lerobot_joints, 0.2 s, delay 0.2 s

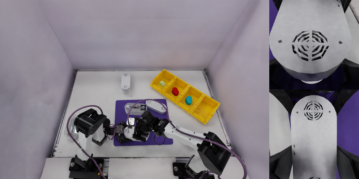R joints 50 89 51 -15 -25 -28, 186 11 82, 2 69 -72, 100 -5 -2, 70. L joints -26 120 15 87 66 14, 186 49 23, -5 -99 -12, -100 5 4, 61. Camera -83 6 989, 55 3 -84, 4 -100 -1
{"right_j1.pos": 49.9, "right_j2.pos": 88.8, "right_j3.pos": 51.5, "right_j4.pos": -15.4, "right_j5.pos": -25.3, "right_j6.pos": -27.5, "right_grip.pos": 74, "left_j1.pos": -25.7, "left_j2.pos": 119.7, "left_j3.pos": 15.0, "left_j4.pos": 87.5, "left_j5.pos": 66.5, "left_j6.pos": 13.7, "left_grip.pos": 65}

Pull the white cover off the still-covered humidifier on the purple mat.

{"right_j1.pos": 49.7, "right_j2.pos": 86.3, "right_j3.pos": 53.8, "right_j4.pos": -18.2, "right_j5.pos": -25.9, "right_j6.pos": -26.7, "right_grip.pos": 31, "left_j1.pos": -25.1, "left_j2.pos": 120.0, "left_j3.pos": 14.8, "left_j4.pos": 82.6, "left_j5.pos": 64.8, "left_j6.pos": 14.1, "left_grip.pos": 21}
